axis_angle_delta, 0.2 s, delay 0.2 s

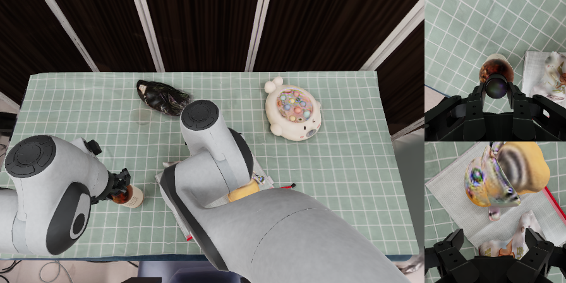R 449 -51 138, -1 -7 -100, -99 13 1, 85. L 359 207 198, 0 -1 -100, 53 -85 1, 31. Camera 251 -48 872, 35 0 -94, 0 -100 0

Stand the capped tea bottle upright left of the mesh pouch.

right position: 0.0 0.0 0.0; gripper: 8.5
left position: 0.6 -0.3 -1.0; rotation: 0.45 0.09 0.89 1.8; gripper: 0.0
